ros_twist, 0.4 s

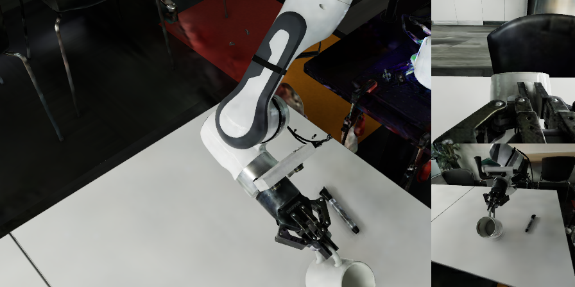R 635 143 139, 0 96 -27, 100 0 -1, 14. Camera 1177 410 1078, -45 -49 -75, -73 68 0

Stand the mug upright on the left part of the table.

twist: {linear: {x: 0.001, y: -0.065, z: -0.051}, angular: {x: 0.00, y: 0.00, z: 0.00}}
gripper: {position: 0.000}
